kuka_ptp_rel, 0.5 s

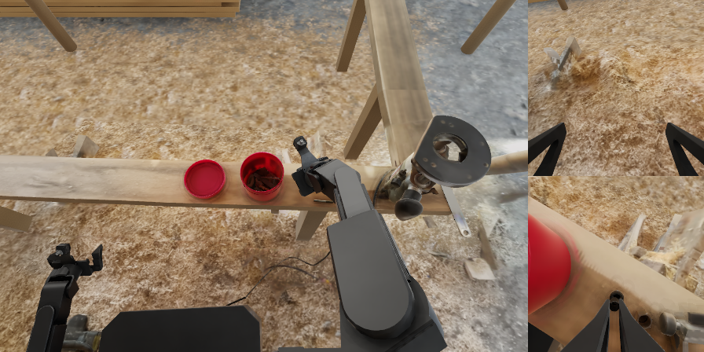R joints 62 124 -27 -69 -107 27 30, 629 -460 36, 41 21 -89, 44 -90 -1, 9. L joints -10 -9 2 99 1 1 -34, 508 277 -201, 82 10 -56, 2 -99 -14, 99. Torso joints 200. Base. Camera 322 -354 732, 41 0 -91, -5 -100 -3

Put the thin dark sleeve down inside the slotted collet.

R: PTP_REL {A1 0.00, A2 0.00, A3 -0.11, A4 0.20, A5 0.00, A6 0.00, A7 -0.51}
R: GRIP(1.8)
